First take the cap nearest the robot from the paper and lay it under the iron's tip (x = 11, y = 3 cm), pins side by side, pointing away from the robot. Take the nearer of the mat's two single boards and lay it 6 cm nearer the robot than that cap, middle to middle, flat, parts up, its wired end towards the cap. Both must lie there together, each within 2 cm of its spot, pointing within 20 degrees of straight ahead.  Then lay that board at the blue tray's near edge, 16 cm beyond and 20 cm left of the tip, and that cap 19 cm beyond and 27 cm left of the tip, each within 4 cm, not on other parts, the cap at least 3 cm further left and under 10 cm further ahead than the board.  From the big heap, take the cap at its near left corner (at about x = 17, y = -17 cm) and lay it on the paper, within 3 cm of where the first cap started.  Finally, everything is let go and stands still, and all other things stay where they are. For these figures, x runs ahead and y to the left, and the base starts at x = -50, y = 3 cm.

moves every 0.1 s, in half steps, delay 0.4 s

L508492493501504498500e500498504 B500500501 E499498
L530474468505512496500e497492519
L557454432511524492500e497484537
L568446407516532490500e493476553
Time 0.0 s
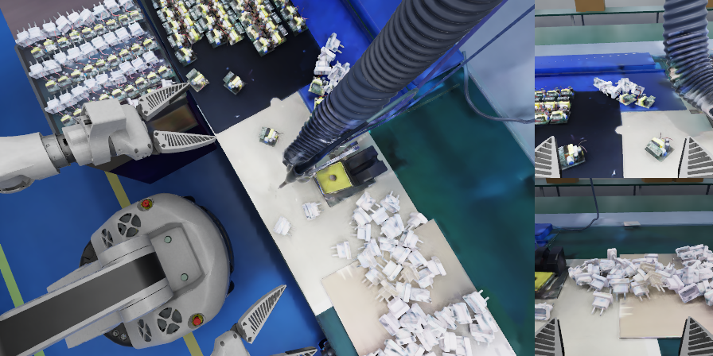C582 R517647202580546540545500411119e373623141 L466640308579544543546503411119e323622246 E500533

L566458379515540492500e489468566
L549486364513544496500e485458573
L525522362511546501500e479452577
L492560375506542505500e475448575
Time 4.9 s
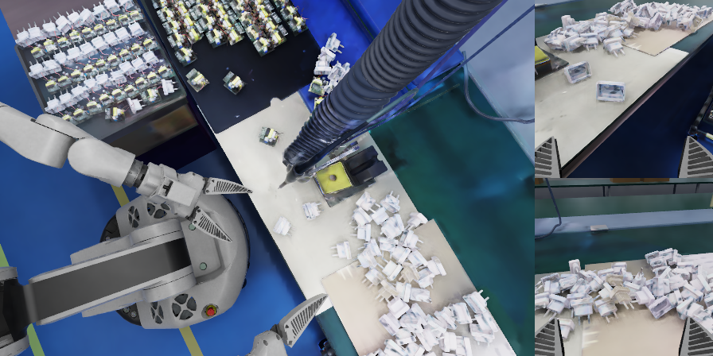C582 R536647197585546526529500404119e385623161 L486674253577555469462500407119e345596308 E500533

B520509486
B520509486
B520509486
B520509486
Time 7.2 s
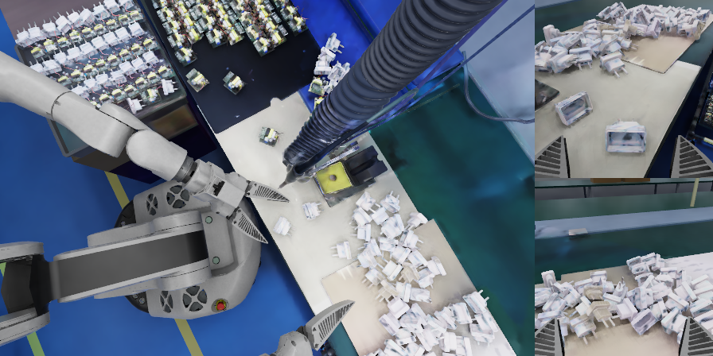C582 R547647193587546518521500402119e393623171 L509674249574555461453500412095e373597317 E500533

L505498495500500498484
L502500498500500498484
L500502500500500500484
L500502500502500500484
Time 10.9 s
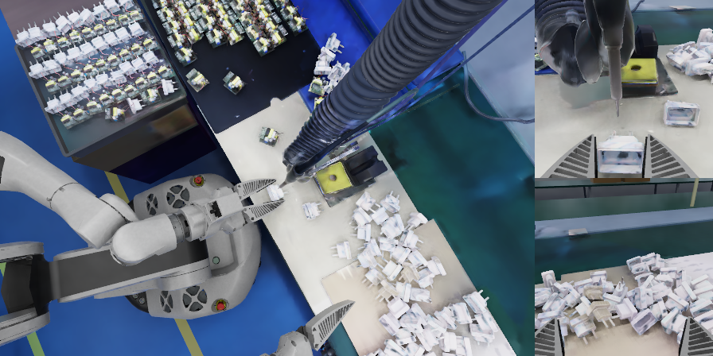C582 R547647193587546518521500402119e393623171 L508671271576554536542501409047e371621287 E500533

L500504500e485516466
L495514485
L498508491498500502522
L498504500500498500522
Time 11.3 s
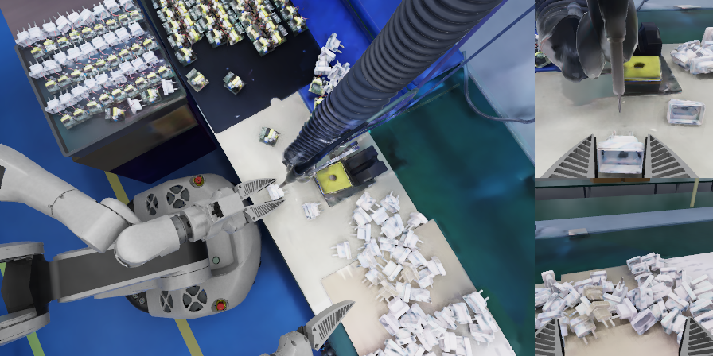C582 R547647193587546518521500402119e393623171 L508674270576554536542501409047e369623282 E500533

L498502500500500500515
hold
hold
hold
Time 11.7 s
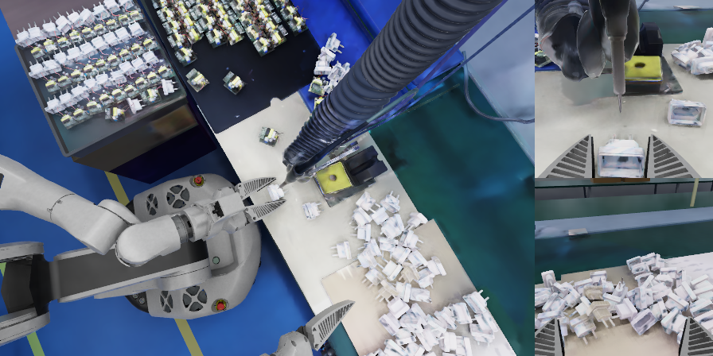C582 R547647193587546518521500402119e393623171 L508675269575555535542500409066e368625279 E500533

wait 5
L481490494500502500500
L462478488500506500500
L444478504499512504500
L436478523498518508500e425518527
L445482525501518506500e431516516
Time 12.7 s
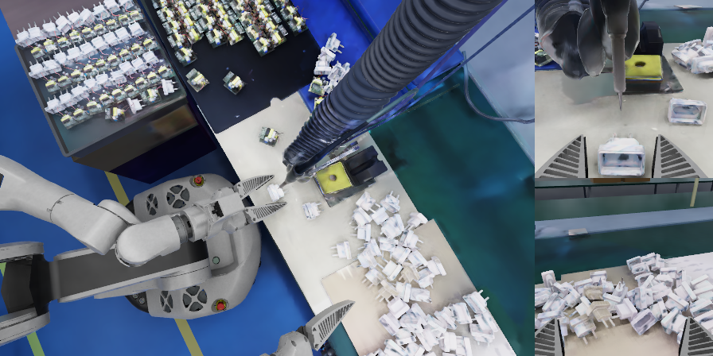C582 R547647193587546518521500402119e393623171 L505673268576555534541500409067e364626281 E500533

L447494525498520508500
L451494545498522510500
L454492553500522510500
L457494554502524509500
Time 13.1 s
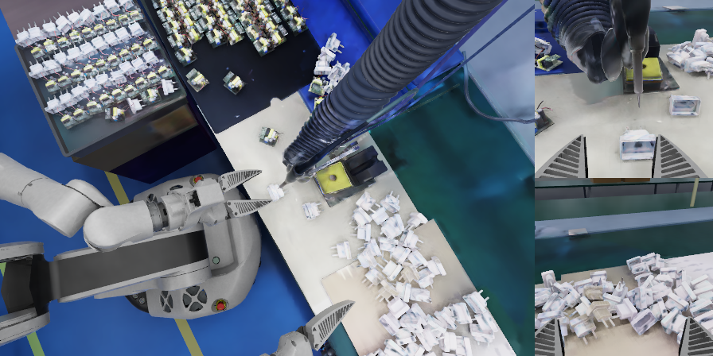C582 R547647193587546518521500402119e393623171 L496668271578557526532500405067e355627286 E500533

L461496559502524509500
L462500563502524511500
L462500563502524511500
L463500566504524511500
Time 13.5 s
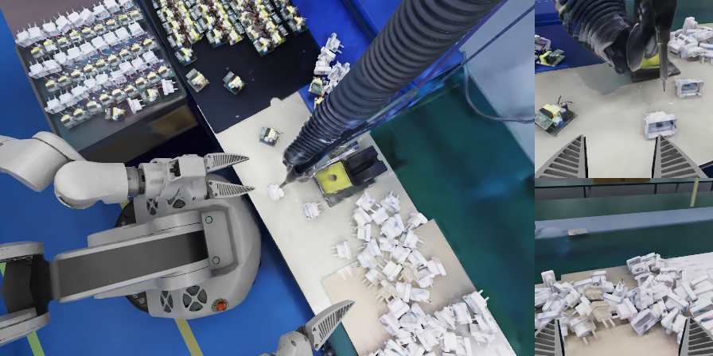C582 R547647193587546518521500402119e393623171 L487666283577563510514499401067e344622300 E500533

L464504564504522511500e473410586
L463504568504522509500e472400580
L464500578505522507500
L466502572504522509500
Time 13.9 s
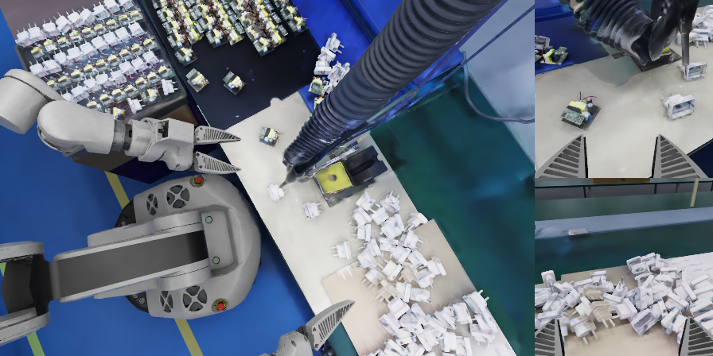C582 R547647193587546518521500402119e393623171 L480665294573568497497499400067e338609316 E500533

L466502572504522509500
L467498575505522507500
L468500571507520508500
L469500569507522508500
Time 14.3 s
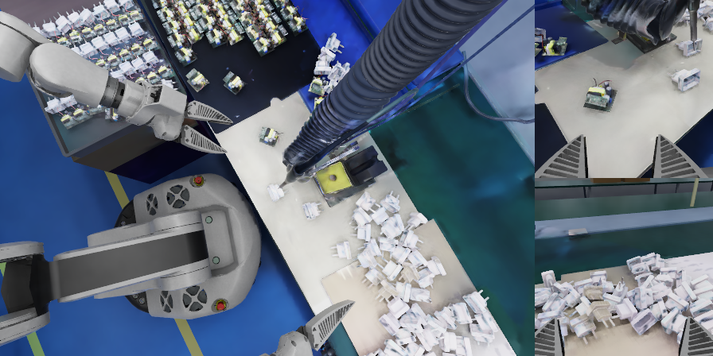C582 R547647193587546518521500402119e393623171 L472665306567572485480499402067e334592329 E500533

L467500568505524507500
L473494568505522505500
L473494568505522505500
L472492572505524503500e518488504
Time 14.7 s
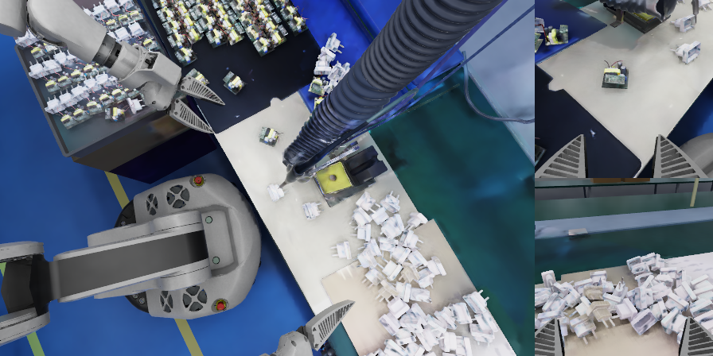C582 R547647193587546518521500402119e393623171 L466666317561576477465499406067e334579334 E500533

L479488567505520503500e516502501
L478494555503520503500
L480492555503522503500
L487488550504518501500
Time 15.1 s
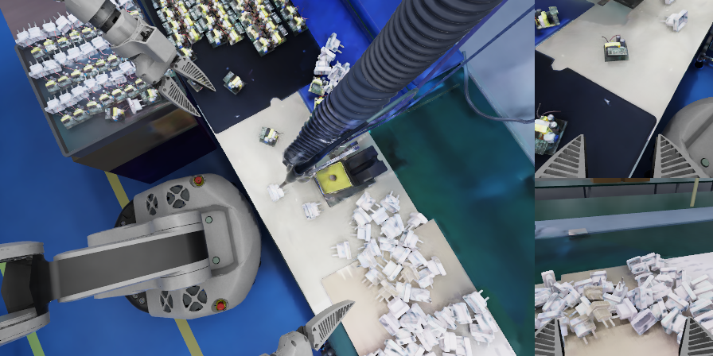C582 R547647193587546518521500402119e393623171 L458666332551580469448500415067e337571336 E500533

L499482541504512499500
L495490534504512499500
L494492527502510498500
L495494521502508500500
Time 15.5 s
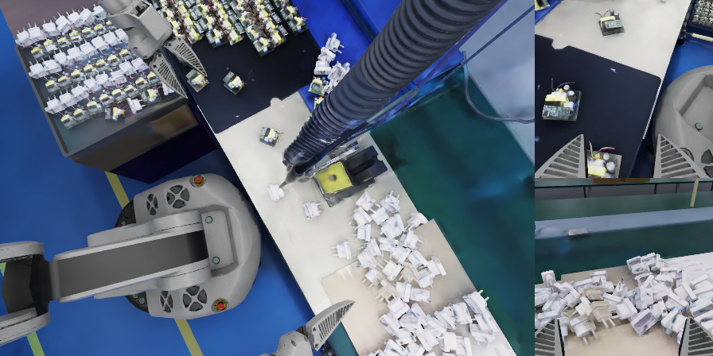C582 R547647193587546518521500402119e393623171 L453666340544583464437499422067e341571336 E500533

L497496514
L501494513500504498500
L497500512502506500500
L497500512502506500500e518486502
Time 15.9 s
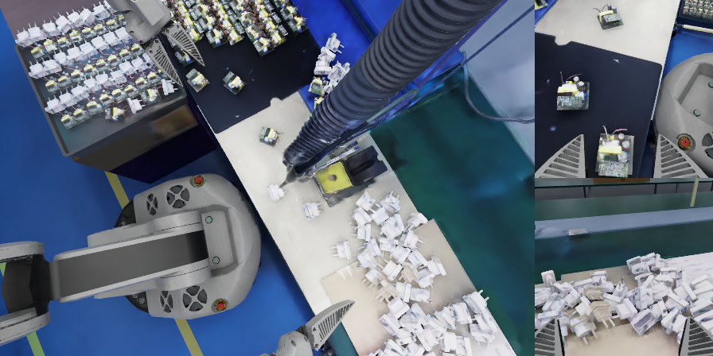C582 R547647193587546518521500402119e393623171 L450666346540584463432500427067e346571336 E500533

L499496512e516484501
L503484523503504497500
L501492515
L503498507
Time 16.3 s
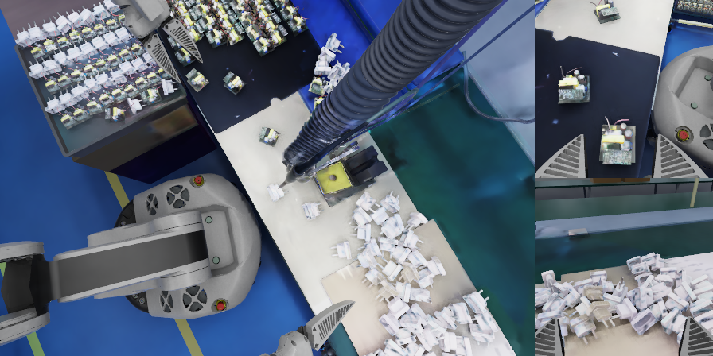C582 R547647193587546518521500402119e393623171 L448667347537584461429499430067e348570336 E500533

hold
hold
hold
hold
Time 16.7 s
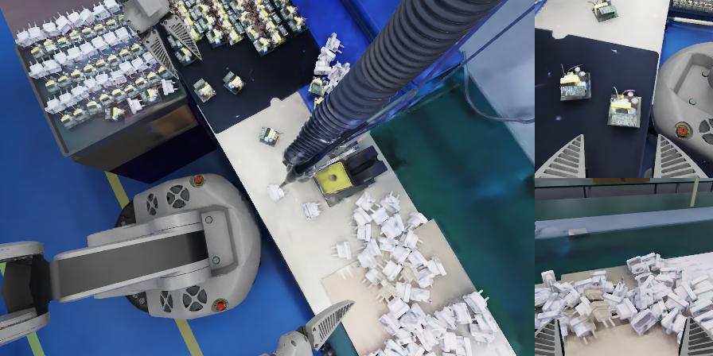C582 R547647193587546518521500402119e393623171 L449665350538584461428500430067e350569336 E500533

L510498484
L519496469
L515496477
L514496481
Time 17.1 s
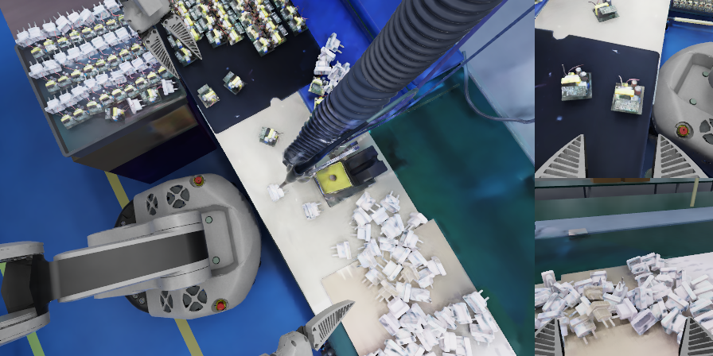C582 R547647193587546518521500402119e393623171 L449665350538584461428500431067e350569336 E500533

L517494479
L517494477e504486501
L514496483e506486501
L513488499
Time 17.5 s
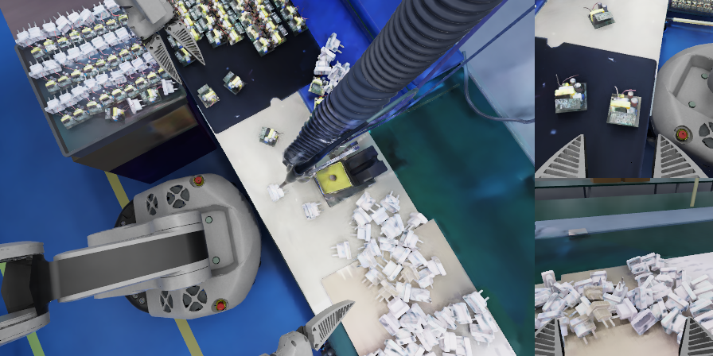C582 R547647193587546518521500402119e393623171 L452665345537584461427501431067e350569336 E500533

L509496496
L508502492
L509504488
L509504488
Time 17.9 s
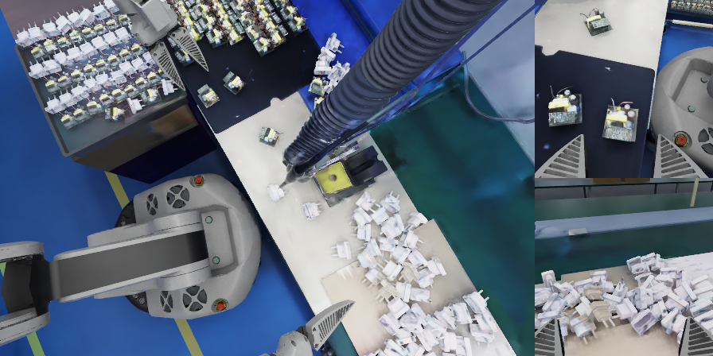C582 R547647193587546518521500402119e393623171 L454664342537584461427500431067e350568336 E500533

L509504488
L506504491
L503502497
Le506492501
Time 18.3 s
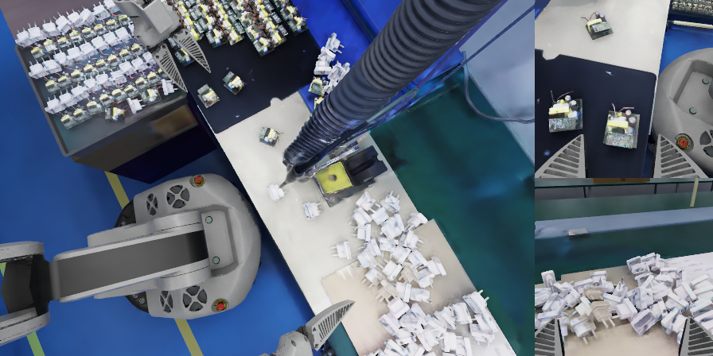C582 R547647193587546518521500402119e393623171 L455665340537584461427501431067e350568336 E500533

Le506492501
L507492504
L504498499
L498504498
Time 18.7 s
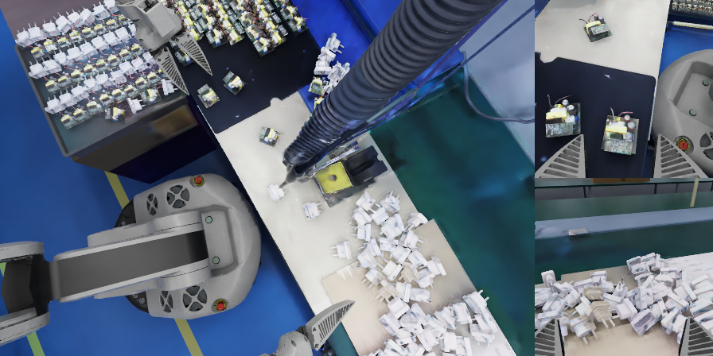C582 R547647193587546518521500402119e393623171 L455667338537585461428499431067e351568336 E500533

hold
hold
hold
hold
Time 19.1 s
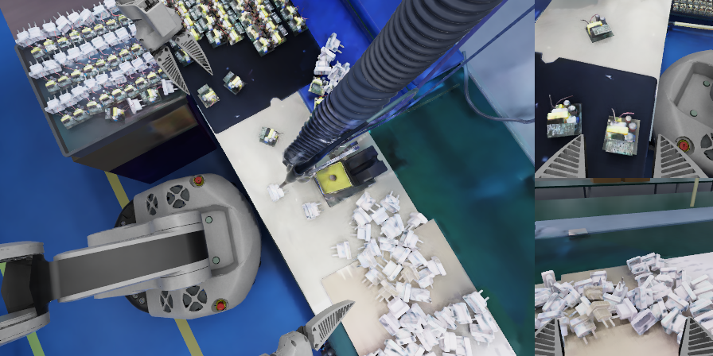C582 R547647193587546518521500402119e393623171 L456666339537584461428500431067e351567336 E500533

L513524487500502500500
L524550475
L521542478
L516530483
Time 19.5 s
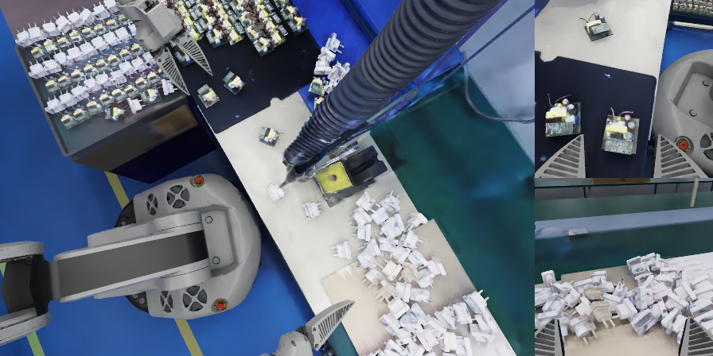C582 R547647193587546518521500402119e393623171 L456666339538584461428500431067e352568336 E500533

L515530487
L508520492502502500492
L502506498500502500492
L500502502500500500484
